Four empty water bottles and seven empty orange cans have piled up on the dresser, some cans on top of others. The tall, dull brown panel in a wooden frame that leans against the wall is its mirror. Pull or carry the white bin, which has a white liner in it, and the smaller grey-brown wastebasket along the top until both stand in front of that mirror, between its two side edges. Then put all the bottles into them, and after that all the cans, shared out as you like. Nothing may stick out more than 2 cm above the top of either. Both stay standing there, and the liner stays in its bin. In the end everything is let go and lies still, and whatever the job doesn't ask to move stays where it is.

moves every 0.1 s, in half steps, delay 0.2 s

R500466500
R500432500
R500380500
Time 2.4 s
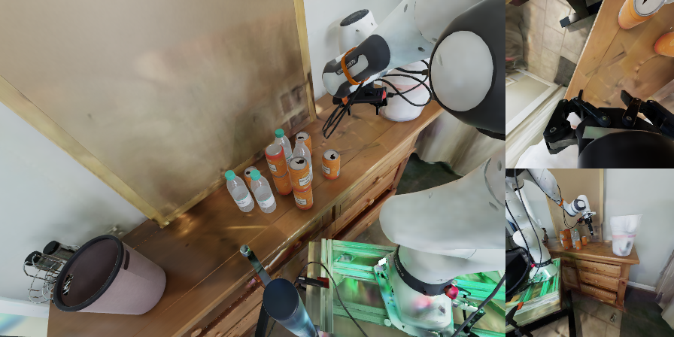C547 R570639418520598510413513548087e564531300

R501340497498498501500
R508318505499488503500
R515312512499478506500
R531324531498462508500
R543338547497450511500
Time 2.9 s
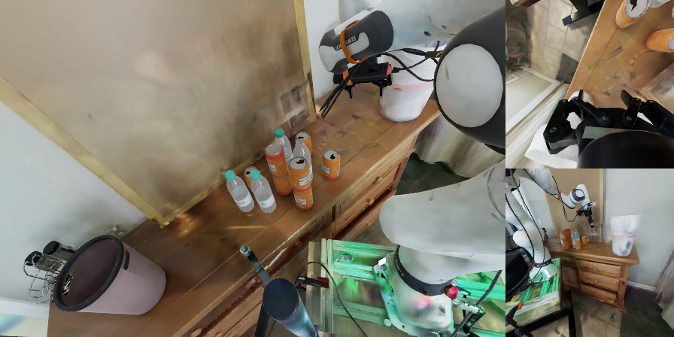C547 R572611421520597513411513544087e564531296

R559360569497434514494
R570378586496422517494
R578404604496410517491
R585424615494402518500
R593466614495398515489
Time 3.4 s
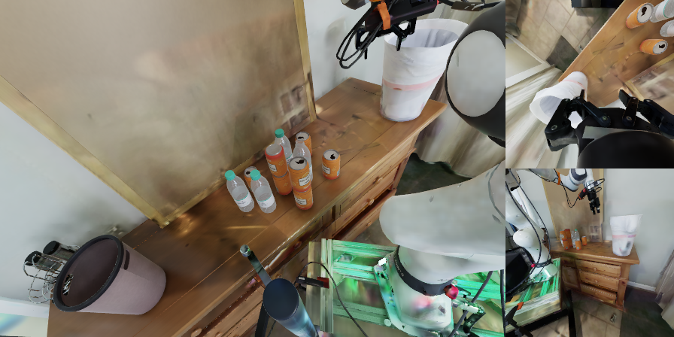C547 R585586433507598521400507502079e568532301

R601496611497398514493
R592522589496414509489
R580534568497428507495
R546522544499454506500
R518504526500472504500
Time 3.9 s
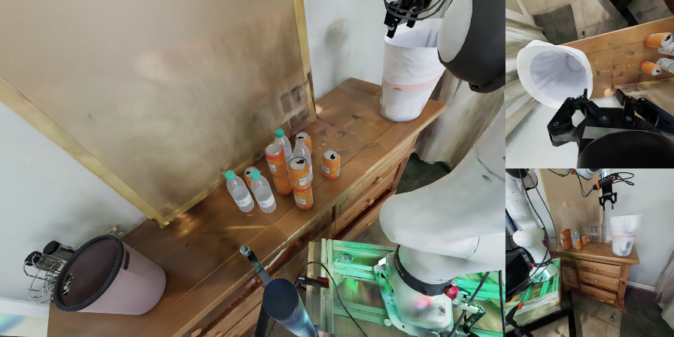C547 R603589448492598518413502451065e576534317

R500486512500484504500
R494478501500490504500
R493478500500494504500
R494482499500494504500
R497488499
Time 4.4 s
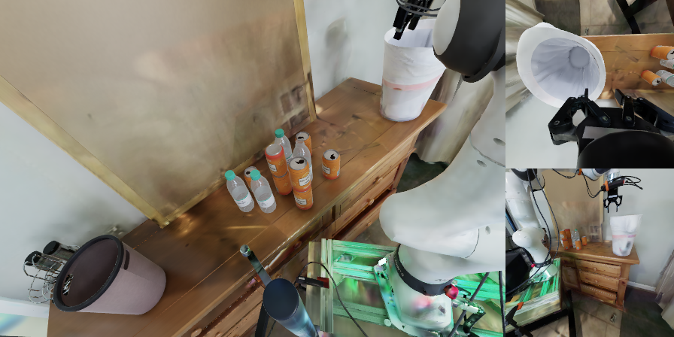C547 R605590450489598518417501444065e578536323

R500496500
hold
R504504502
R504504502
hold
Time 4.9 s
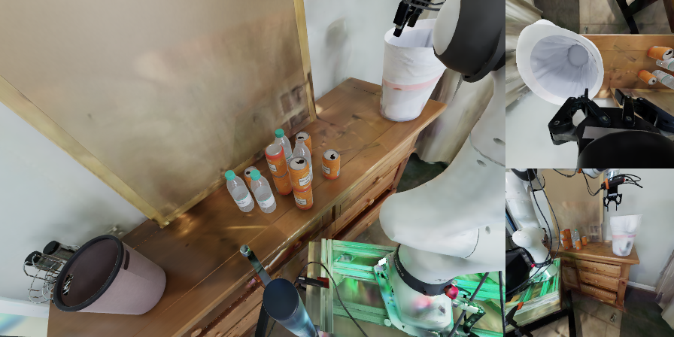C547 R604588450488598518418500443065e578536323

hold
hold
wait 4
R509536495
R516572492
R516608492
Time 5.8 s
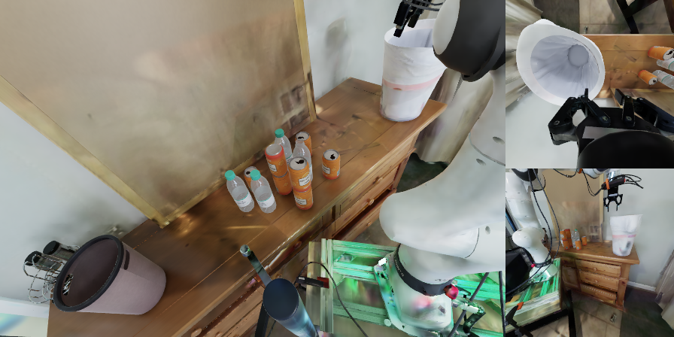C547 R605589450488598517418500443065e579536324

R511632495
R505608497
R500576496
R500538496
R498516497
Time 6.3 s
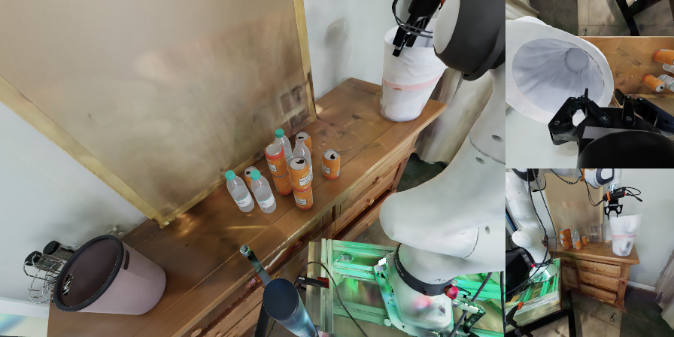C547 R607608450487598515418498443065e579537324

R498506497
R498504497
R498504497505500497460
R498504497505500497460
R496504493503500498460
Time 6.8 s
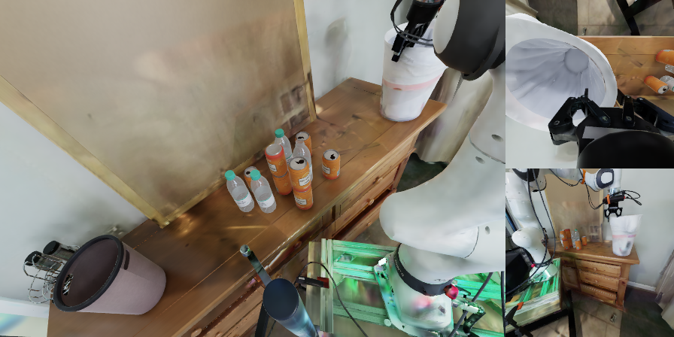C547 R607609450487598516418498443063e579537324

R498500492502500499460
R498498492502500499460
R498498497500500500468
R499498498500500500478
R501500502500500500488
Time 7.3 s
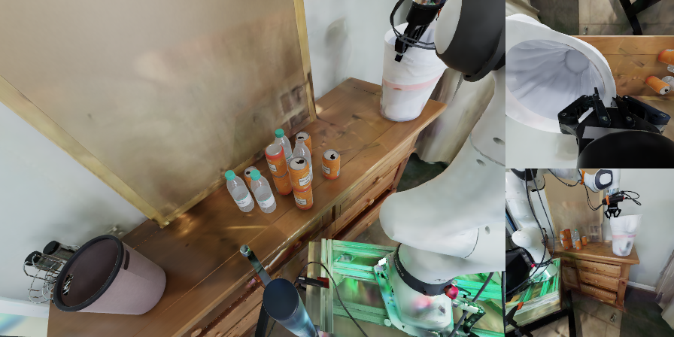C547 R607610449488598517418500443013e579536323

R499500503500500500489
R499500503500500500489
R501500502500500500489
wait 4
R492488498501500497490
R482476494503500493490
R455476481503500493490
R430476466503502493490
R401482450503504493490
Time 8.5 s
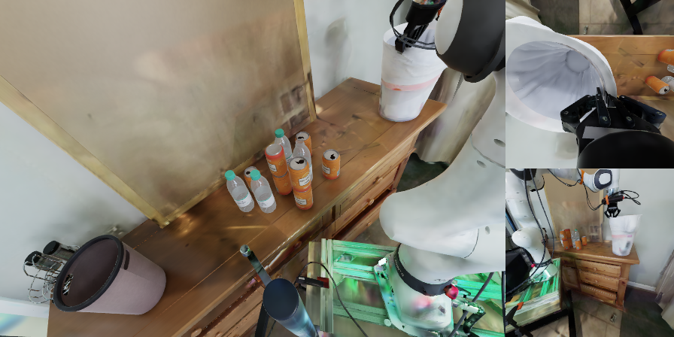C547 R605609449488598518418501442011e577535320

R386482436503504493490
R376484428503506493490
R376484424503506493490
R377484423503506493490
R380484423503506493490
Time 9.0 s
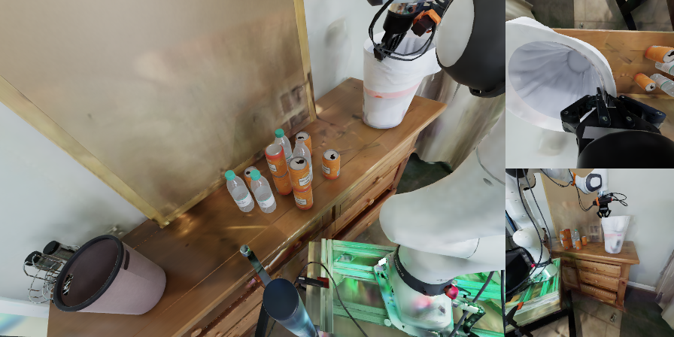C547 R582608440487598517419500441011e572532310

R381484425505506492490
R382484427506508494490
R383486429506508494490
R386488429507508496490
R392490431505508497490
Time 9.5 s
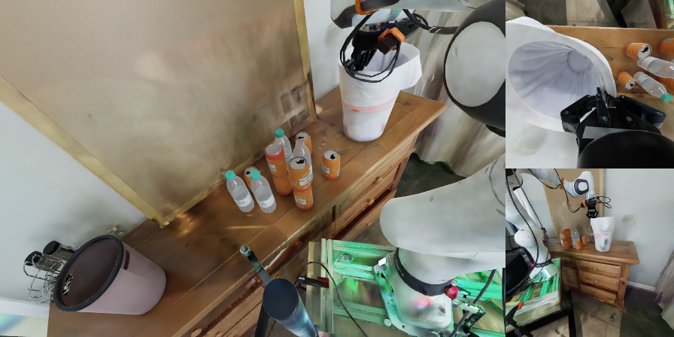C547 R557608427489598516419501441011e566531296

R397492432506506499490
R404494435506506499490
R409496436504506500490
R424496446504508500490
R438496453503508501490
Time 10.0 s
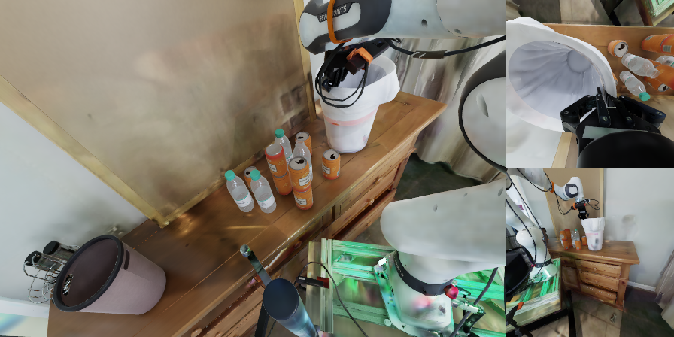C547 R535609414491598518419503441011e563532285

R453496466503506501490
R462496472503506501490
R468496478501506502490
R469496479501506502490
R476496484501506502490
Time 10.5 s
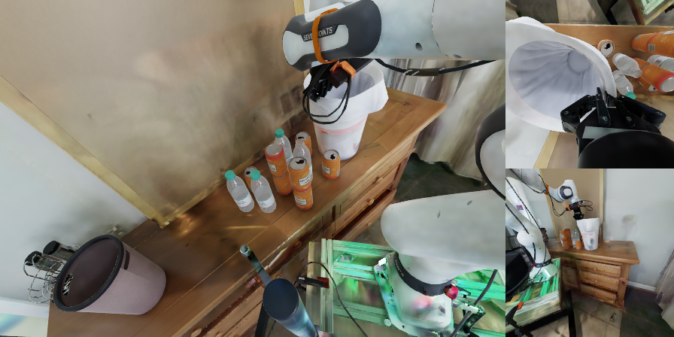C547 R527610408492598519419504441011e561533279

R484496489501506502490
R489496493501506502490
R491496494
R492496495
R492496495
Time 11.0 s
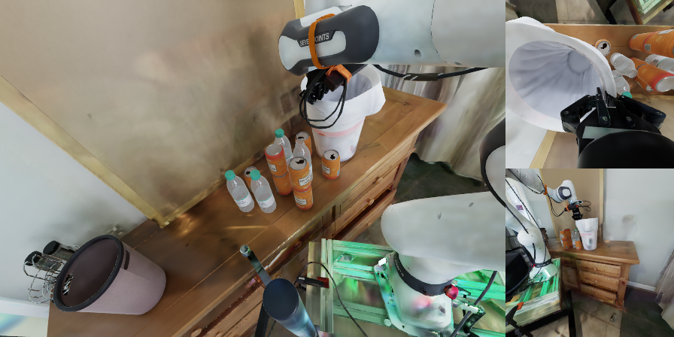C547 R525610407492598519419504442011e561533278

R492496495
R493496497
R497496499
hold
R501496502
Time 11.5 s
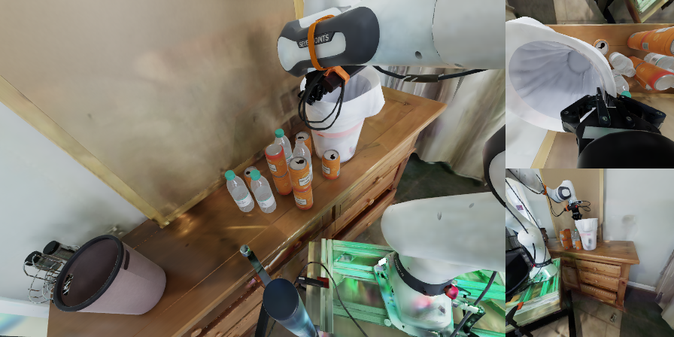C547 R524610406491598519417504444011e561534277

R502496503
R502496503
R502496503
R502496503
R502496503
R502496503
R502496503
R502496503
R502496503
R502498503
R502498503
R502498503
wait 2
R501498502500498500540
R501498502500498500540
R503500501500498500538
R502508496497498499529
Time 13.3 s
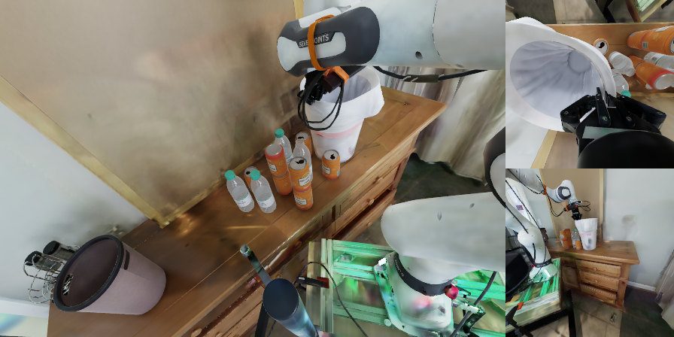C547 R524608406491597520417504444021e561534277

R503514493497498499520
R503514493496498500510
R503514493
R501512494
R500508496
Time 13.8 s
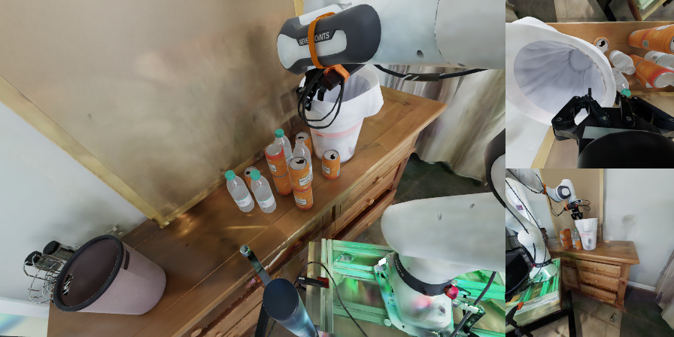C547 R524608406491598520418504443050e562534277

R498504497
hold
hold
hold
hold
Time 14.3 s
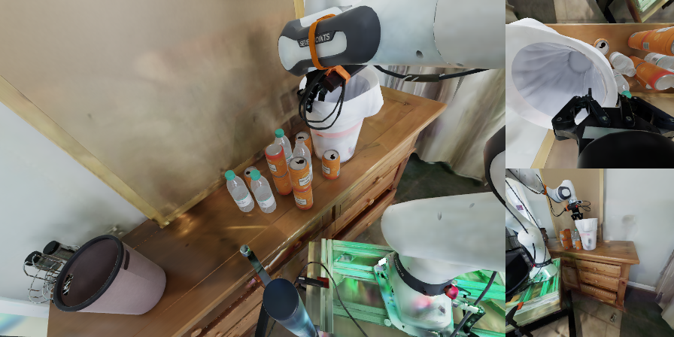C547 R525609406491598519418503443050e562533277

R497460499
R497424499
R479376504
R461344505
R409374509
R365416513500502500500
R327462520497502499500
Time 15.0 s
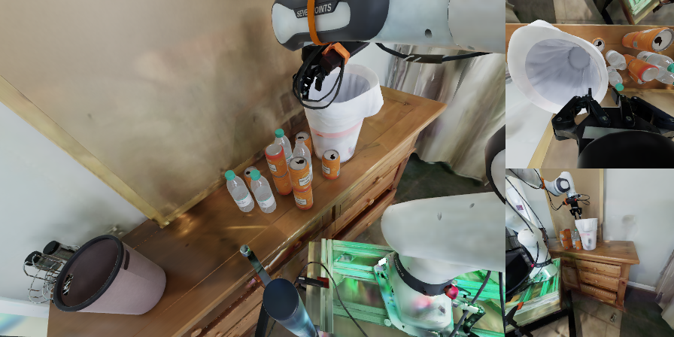C547 R520591406489598519419502441050e561533279

R309488526494500499500
R307498522496500500500
R308498517
R314498495499502503500
R314498476502502503500
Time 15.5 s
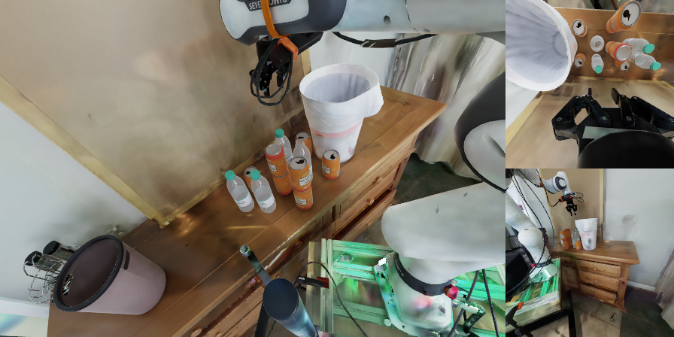C547 R487587405487598517421501439050e559532290

R319500449506502506500
R324502432509502506500
R330504419511502507500
R333506412513502506500
R337508407512502509500
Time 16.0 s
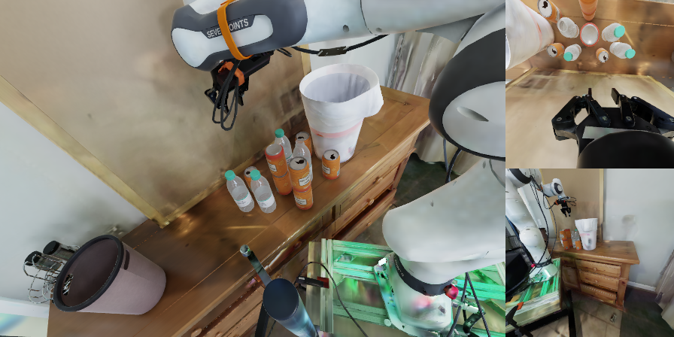C547 R453589391485597518423499437050e555533303

R337510403511502510500
R341512398509502511505
R341512394509502511505
R343514385507500512500
R344516380506500513500
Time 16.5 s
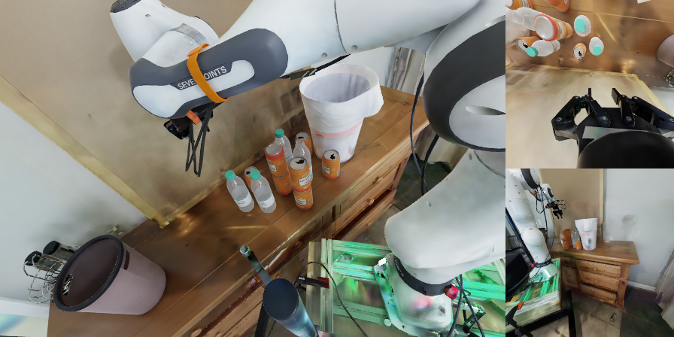C547 R429591372483596523423502436055e550534308

R347518373504500514500
R351518369504500514500
R359520362503502512500
R365520357503502512500
R370520354503502512500
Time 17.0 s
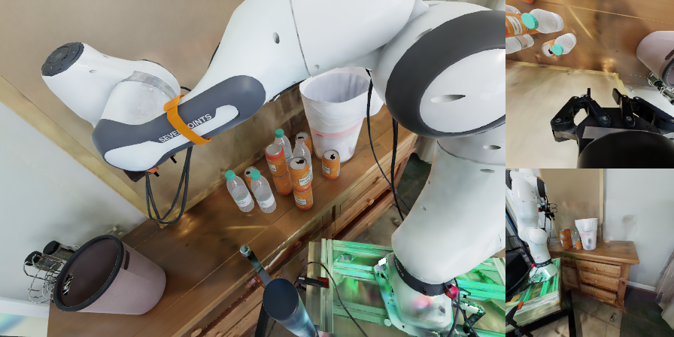C547 R405596347476594526426500433055e539540316

R370520354503502512500
R374520357502502511500
R374520357502502511500
R391516379504504510500
R405512403502504508500
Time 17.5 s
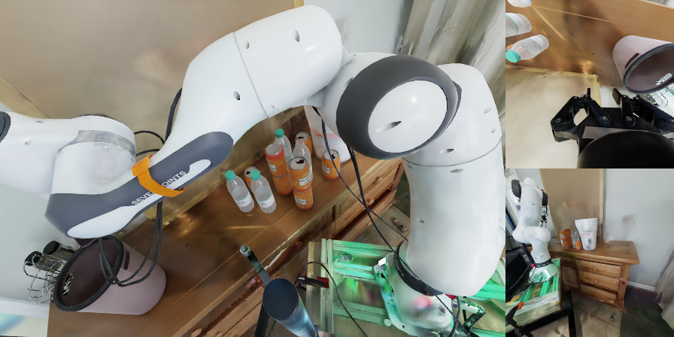C547 R383601317471592527428497431055e522550315

R434504442501506506500
R455496473501506506500
R471490494501506506500
R481486500501506506500
R486486497503506505500
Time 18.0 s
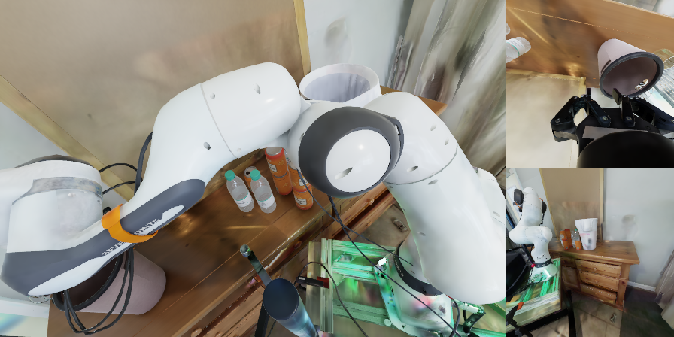C547 R375604308470592526428496431055e512557311

R488488491503504505500
R491492489503504505500
R492496491
R495500496
hold
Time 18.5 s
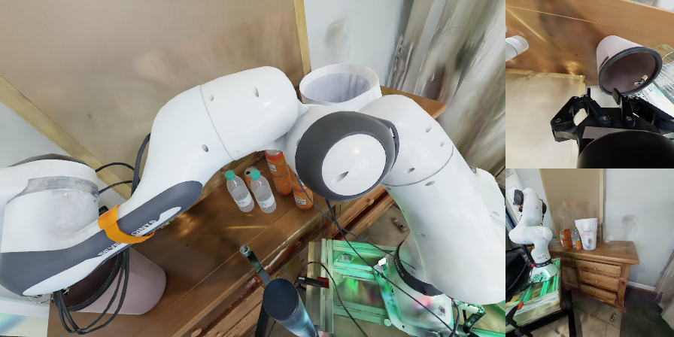C547 R373602307468591528427495432055e511558311

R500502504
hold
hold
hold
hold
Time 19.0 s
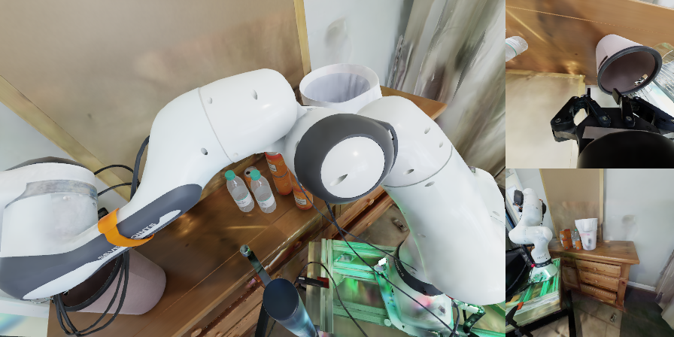C547 R373603307468591528426495433055e510558311

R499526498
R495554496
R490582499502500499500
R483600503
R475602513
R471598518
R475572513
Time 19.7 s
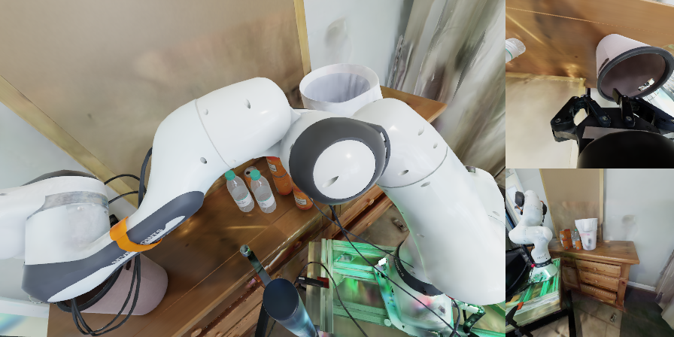C547 R371617309470591529425497433055e508561312

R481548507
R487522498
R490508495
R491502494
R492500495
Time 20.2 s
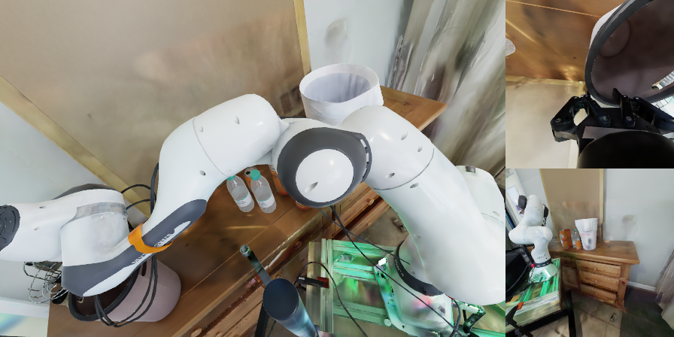C547 R369625311470591529425497433055e506564313

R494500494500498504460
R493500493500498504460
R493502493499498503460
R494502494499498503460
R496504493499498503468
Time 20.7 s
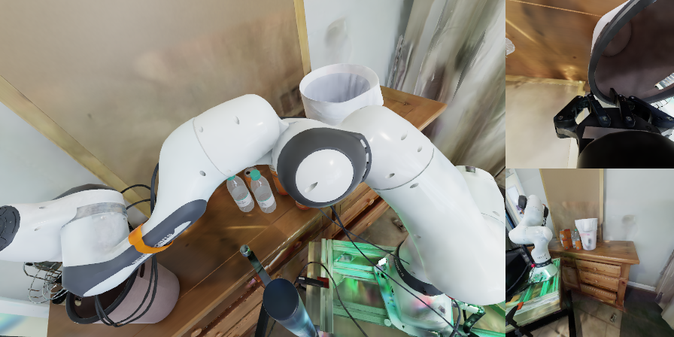C547 R368625311470591529426496433028e506565313

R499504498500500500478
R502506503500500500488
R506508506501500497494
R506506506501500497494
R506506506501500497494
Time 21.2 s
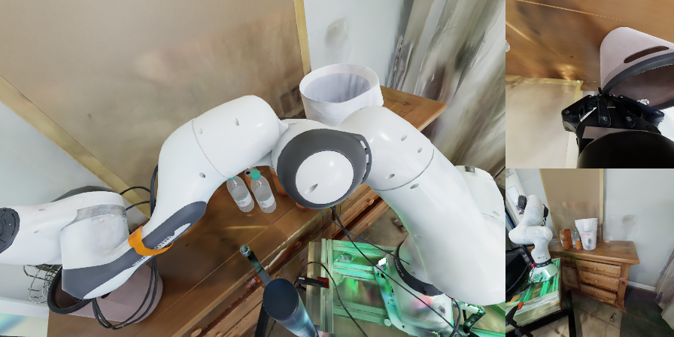C547 R367624310468590528426495433006e506564313

R506506506
R506506506
R506506506
R506506506
R513492510498500501495
R519480516
R544478537
R564476550497500502495
R594478569
R617478580
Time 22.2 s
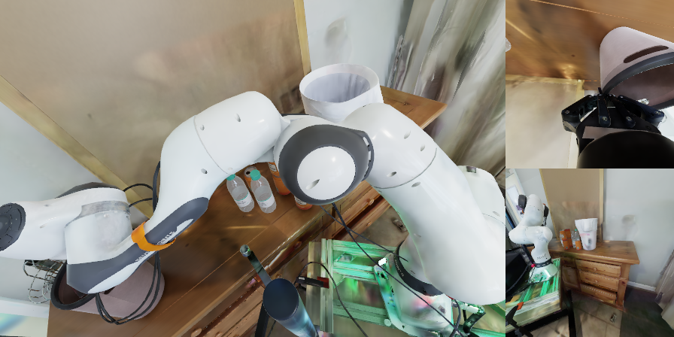C547 R369624314467590528426494433006e510561316

R635480586
R646480584
R649480582
R650480579503494498495
R647480579504494500495
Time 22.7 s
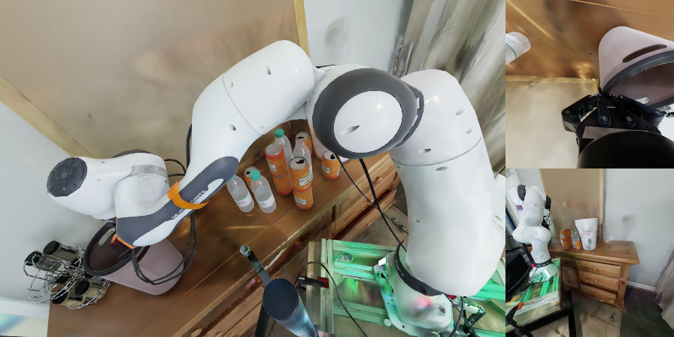C547 R390624335467591526425492435006e528548321

R643480576504494500495
R634480573507494500495
R626480568507496500495
R605484553509496499495
R586486541510496501495
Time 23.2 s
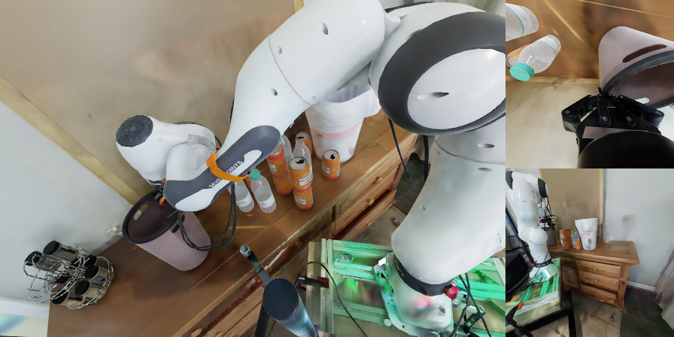C547 R411624351467591524425490435006e544538315

R561494523510494501495
R545502512507494500495
R527502502506494499495
R517500497503494498495
R510500494503492498495
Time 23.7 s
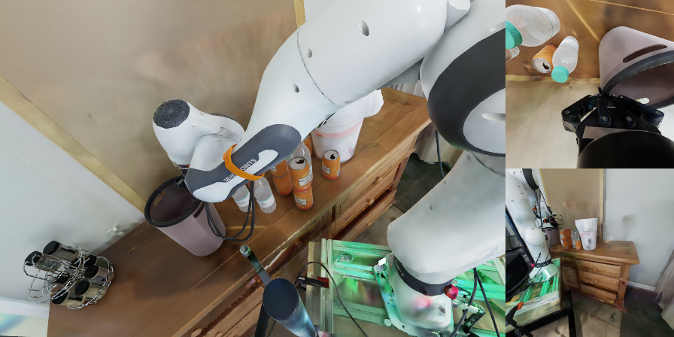C547 R422625359467590527424491435006e551534305

R507500493503492498495
R507500493502492496495
R507500493502494496495
R507500493502494496495
R505500492
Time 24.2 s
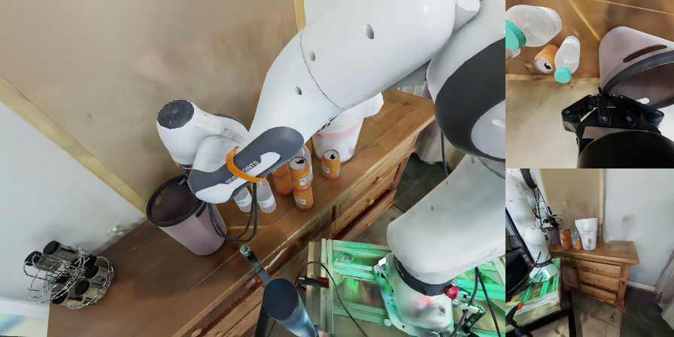C547 R423625359466590527426492434006e551533303

R502500492
R500500493
R501500494
hold
hold
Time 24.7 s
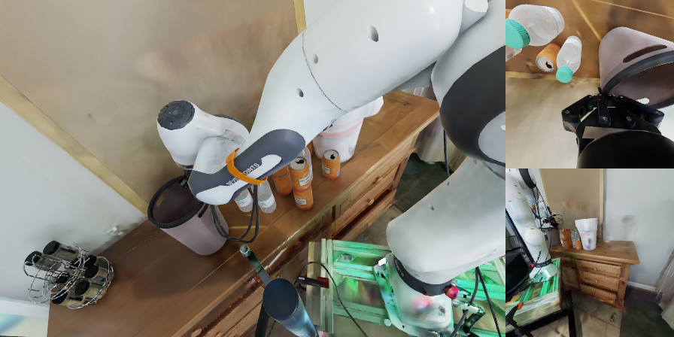C547 R423625358466590528427493432006e552533302

hold
hold
R499500498498500501540
R499500498498500501540
R497500499500500500540
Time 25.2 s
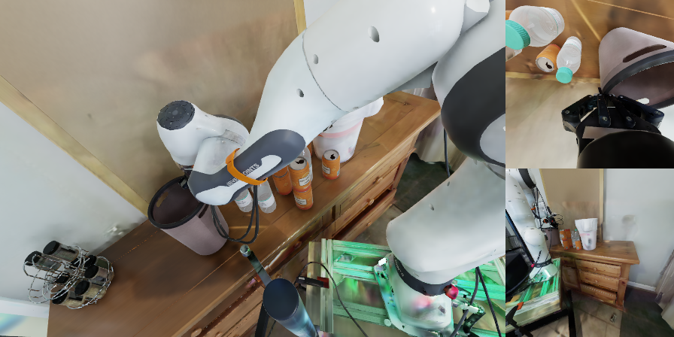C547 R424625358467590527427493432008e552533302

R493494504501500502540
R491490505502500503533
R490490504502500503524
R490490504502500503515
R490492504502500503506
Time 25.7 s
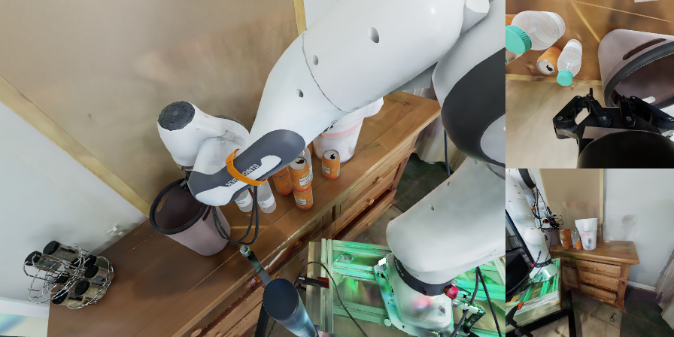C547 R425626357468591526426494433055e552533302

R493494504
R495496503
R497498502
hold
hold
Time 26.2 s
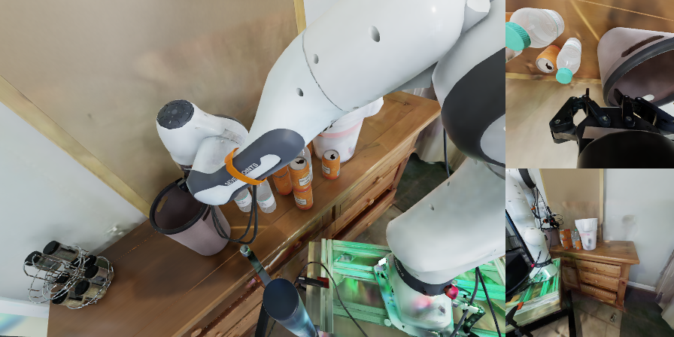C547 R424624358467590527427493432061e552533302

hold
hold
R500472500
R500440500
R523408495494502490500
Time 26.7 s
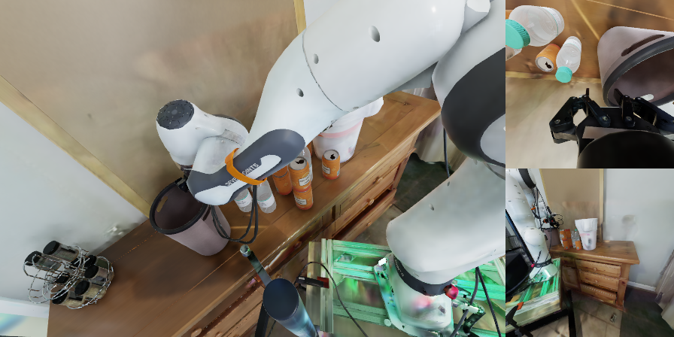C547 R423623358466590528427493432061e552533300

R549390488489502479500
R588406495477502463500
R617428503466502453500
R615484516455500453500
R600528525449500459500
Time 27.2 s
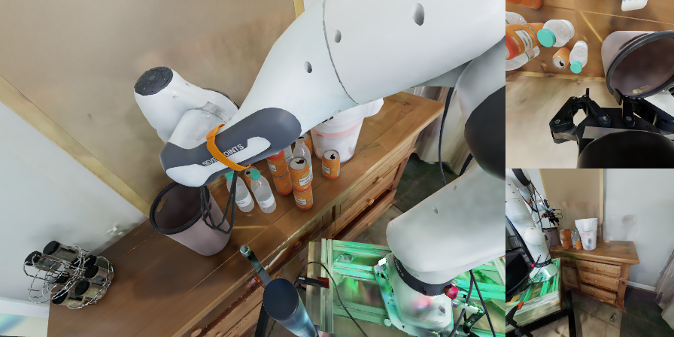C547 R436608361484596522422502437061e553533298

R557564517455498473500
R523582503463496485500
R500562488474494492500
R494534483482492494500
R494510483491492496500
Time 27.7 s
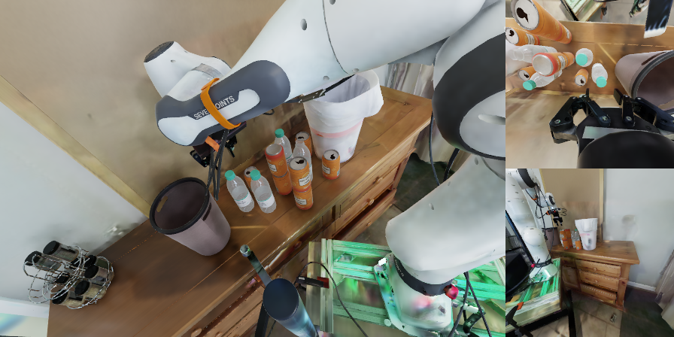C547 R447618366499600504421501439061e553533305

R494498483493492497500
R497494483494492499500
R498496485493494497500
R499498487494494499500
R498500489494496499500
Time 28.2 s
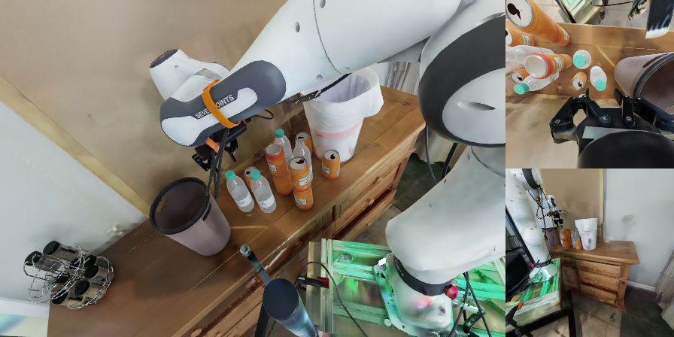C547 R446618365500600502422501438061e552534308

R496502493
R497502495
R496502498
hold
hold
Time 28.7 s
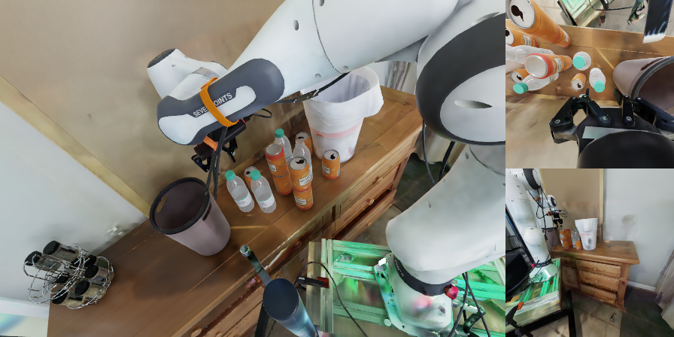C547 R446618364500600500423500436061e552534309

hold
hold
hold
hold
hold
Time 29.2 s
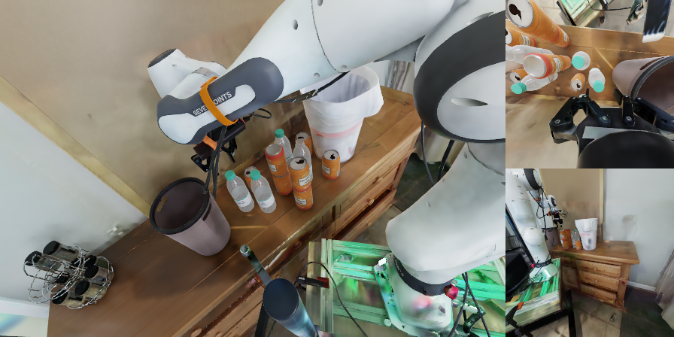C547 R446618364500600499423500436061e551534310

hold
R503520501
R502540503
R501560506
R498576508
R496568509
R496558512506502501500
R497538514508502502500
